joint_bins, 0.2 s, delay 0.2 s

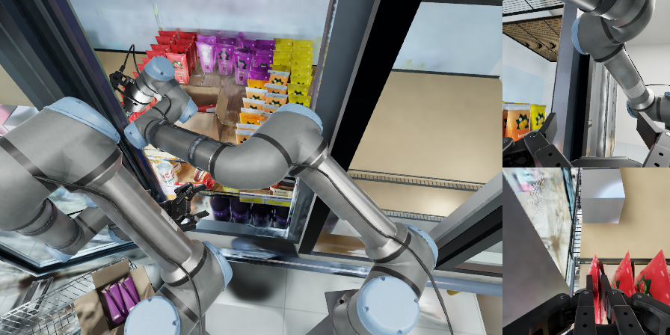R joints -42 -150 -46 -35 112 -24, 680 450 139, 11 68 -73, 98 -18 -2, 11. L joints -42 -127 -127 -138 46 -164, 332 144 148, 9 -92 38, -99 -6 9, 87. Camera -102 40 928, 56 -3 -83, -8 -100 -2

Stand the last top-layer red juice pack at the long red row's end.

128 128 128 129 128 128 0 128 128 128 128 128 128 254
